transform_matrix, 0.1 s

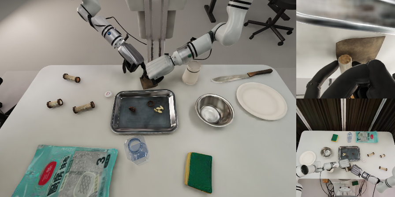R 297 -106 21, -12 -2 -99, 33 94 -5, 83, tips -42 75 135, -52 144 140, -39 71 78, -49 76 61, -64 78 50. L 324 -6 20, -45 -23 -86, 30 -95 10, 20, tips 19 96 118, 42 115 141, 33 73 79, 47 77 69, 61 81 58. Camera 719 7 469, -53 -6 -84, -5 100 -4
right matrix: -0.935 0.333 -0.119 0.297 0.338 0.941 -0.015 -0.106 0.107 -0.055 -0.993 0.021; gripper: 0.083; thumb: -0.042 0.075 0.135; index: -0.052 0.144 0.140; middle: -0.039 0.071 0.078; ring: -0.049 0.076 0.061; little: -0.064 0.078 0.050
left matrix: 0.840 0.299 -0.453 0.324 0.211 -0.949 -0.234 -0.006 -0.500 0.101 -0.860 0.020; gripper: 0.020; thumb: 0.019 0.096 0.118; index: 0.042 0.115 0.141; middle: 0.033 0.073 0.079; ring: 0.047 0.077 0.069; little: 0.061 0.081 0.058

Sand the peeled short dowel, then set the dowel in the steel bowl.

right matrix: -0.936 0.331 -0.119 0.295 0.334 0.942 -0.010 -0.105 0.109 -0.049 -0.993 0.018; gripper: 0.089
left matrix: 0.841 0.291 -0.456 0.323 0.203 -0.951 -0.232 -0.008 -0.501 0.103 -0.859 0.018; gripper: 0.000
